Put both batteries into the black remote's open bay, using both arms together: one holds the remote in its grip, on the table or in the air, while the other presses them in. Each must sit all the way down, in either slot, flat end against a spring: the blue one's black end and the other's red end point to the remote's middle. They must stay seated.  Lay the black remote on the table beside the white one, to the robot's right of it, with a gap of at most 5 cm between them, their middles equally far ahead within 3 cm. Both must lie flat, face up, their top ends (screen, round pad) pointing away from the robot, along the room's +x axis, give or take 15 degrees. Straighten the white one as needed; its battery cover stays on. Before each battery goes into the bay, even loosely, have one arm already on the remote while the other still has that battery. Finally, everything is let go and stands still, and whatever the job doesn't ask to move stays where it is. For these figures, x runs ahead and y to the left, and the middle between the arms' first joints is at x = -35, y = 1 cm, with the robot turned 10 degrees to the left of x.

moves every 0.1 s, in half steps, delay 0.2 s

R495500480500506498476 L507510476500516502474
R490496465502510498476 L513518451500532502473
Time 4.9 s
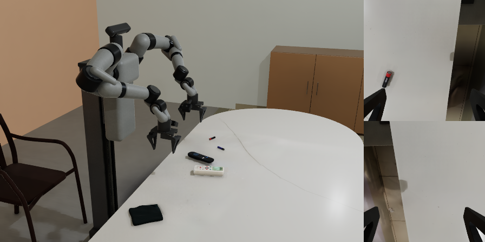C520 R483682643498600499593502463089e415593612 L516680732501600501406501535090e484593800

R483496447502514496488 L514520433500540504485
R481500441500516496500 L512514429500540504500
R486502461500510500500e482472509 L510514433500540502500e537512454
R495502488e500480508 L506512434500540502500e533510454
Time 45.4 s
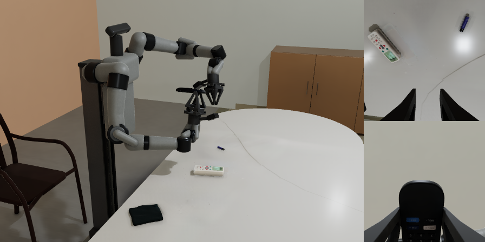C520 R520622673511403523544525586042e435661641 L541652702505595469562522576025e499597784

L513554509500506496500
L509578514502506496500
L496554506
L500548502500504500500
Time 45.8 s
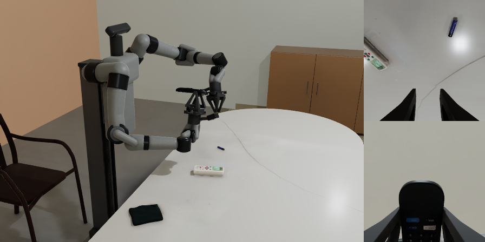C520 R520622673511403523544525586042e435661641 L545663705507595470564518575025e499605785

L510554505502506494500e500532496
L507576510504506496500e498542496
L496550504
L502544498500504498500
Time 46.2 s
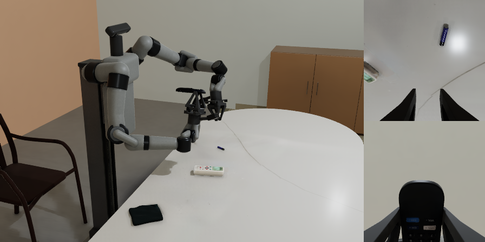C520 R520622673511403523544525586042e435661641 L546675708509596473567514573025e499613785

L512556501504506494500
L502572504506506496500
L494552498e498514494
L500538500502504498500e502498496
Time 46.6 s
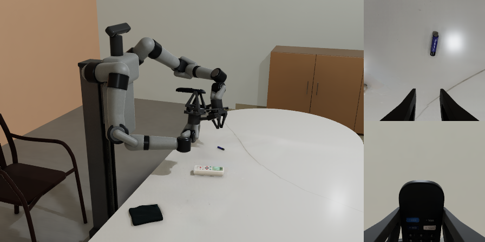C520 R520622673511403523544525586042e435661641 L548685708512596475570509571025e499620783

L512528501504504492500
L512528503504502494500
L500528496502504498500
L496528496502504498500
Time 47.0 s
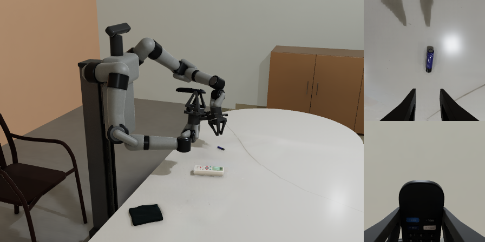C520 R520622673511403523544525586042e435661641 L549691709515597478572505569025e499622782

L500522496e502496494
L500516496e504492496
L504508498502500498500
L510504497
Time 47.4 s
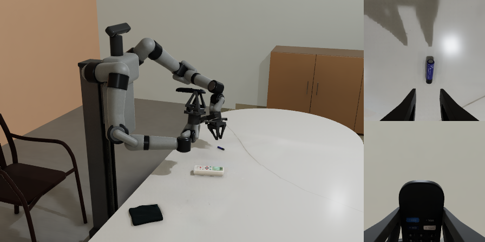C520 R520622673511403523544525586042e435661641 L548697709514597480573503568025e499623781

L506508498500502496500
L504512500
L500512498500502498500
L498508496
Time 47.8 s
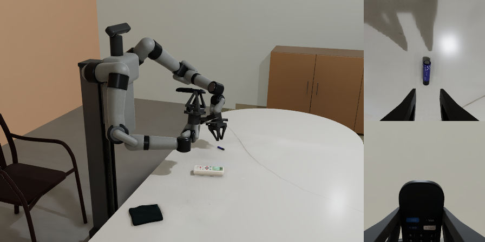C520 R520622673511403523544525586041e435661641 L550697709516597481574501568025e499623780

L498504496
hold
hold
hold
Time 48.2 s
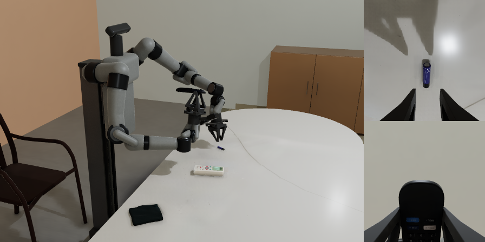C520 R520622673511403523544525586041e435661641 L550698709517597481574500567025e499624780

hold
hold
hold
hold
hold
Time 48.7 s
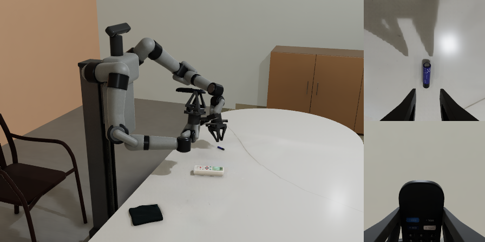C520 R520622673511403523544525586041e435661641 L550698709517597481574500567025e499624779

L500516498
L502532496500504502500
L498536494
Re501512516 L498528492
Re501514518 L500518492
L502516496
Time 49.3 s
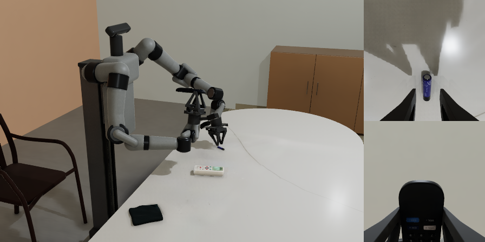C520 R520623672511403523544525586041e434661641 L550704708516597481575501566025e499627778

R500498506 L500512498
R500498504 L500508498
L500506498e504490496
Re501512516 L500506498e504488496
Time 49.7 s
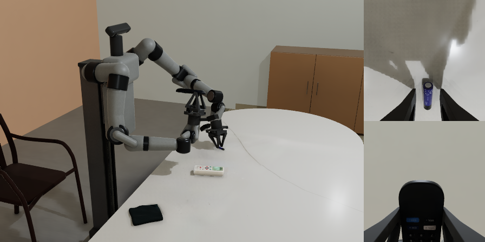C520 R520623672512403522544525586041e434662643 L550707708516597481575501566025e499628777

Re501510516 L502500500500500500475
L502498500500500500475
L500500500500500500488
L498500500500500502492
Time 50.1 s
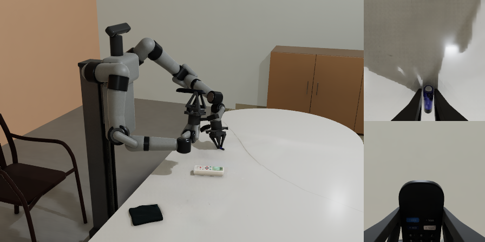C520 R520623673512403522544525586041e434663645 L550707708516597481576501566009e499627776

L500500500500500500492
L502500500500500500492
R495492490498514494490 L500476500
R493486482493526488490 L500454500
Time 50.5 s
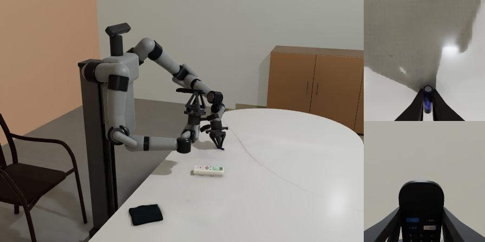C520 R520623673511403522544525587041e434664645 L550708708516597481576501566009e499626777

R493486476491534484490 L504442498492490506492
R493488476491534484490 L510442501485478513492
R490486473495534484490 L502446504483474519492
R490486473495532486490 L498446500483472519492
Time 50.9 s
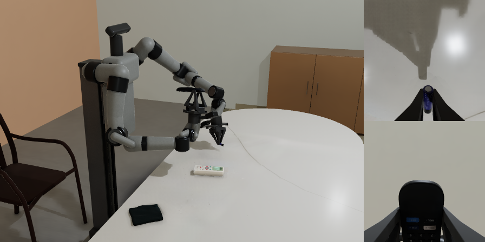C520 R518620669507404527562525574041e431665646 L549698705511596474570511570009e499623779

R489486475493532486490 L500436496483472517492
R489486475493534484490 L502432494483472517492
R491486475493532484490e491512519 L501426490485472517492
R491486475493530484490e493512518 L501426488487472515492
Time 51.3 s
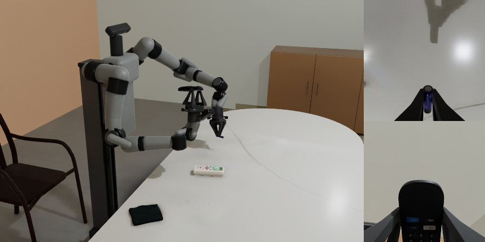C520 R517616665504405531580522556042e429667647 L547686703502592462552532579009e499618783

R493488484497520488490 L502452496492484508492
R493488484497520490490 L498454494492484508492
R491488482495524488490 L493444488491478515492
R493490482495522490490 L495446490493482510492
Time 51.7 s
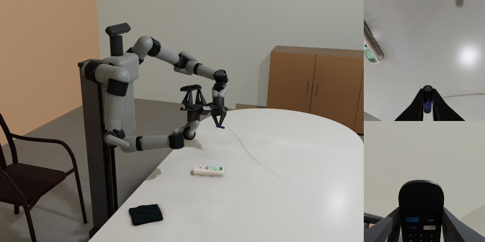C520 R515614661502406535589517541042e427669649 L546675700499588453535544583009e498611786

R493490484497520488490 L499442490492482508492
R493490480495524488490 L491438484493478512492
R491488480495522488490 L491442486495482510492
R491488484495520488490 L493438484495482510492
